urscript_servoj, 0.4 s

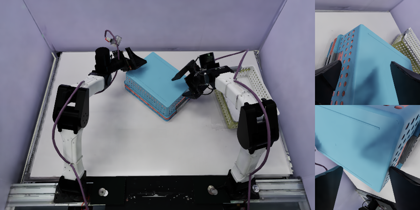R joints 13 107 83 -32 -19 63, 422 -109 144, 45 45 -77, -52 -57 -63, 82. L joints -11 129 89 28 38 -35, 566 80 149, 65 -74 -16, -48 -57 66, 84. Camera -156 8 963, 51 -1 -86, -2 -100 1
servoj([0.2354, 1.8605, 1.4546, -0.5591, -0.3296, 1.1073]) # right
rq_move(8) # right
servoj([-0.1835, 2.2544, 1.5489, 0.4891, 0.6550, -0.6161]) # left
rq_move(2) # left

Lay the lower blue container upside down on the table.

servoj([0.2258, 1.8809, 1.4249, -0.5310, -0.3533, 1.1004]) # right
rq_move(6) # right
servoj([-0.1943, 2.2791, 1.5378, 0.5375, 0.6530, -0.6169]) # left
rq_move(0) # left
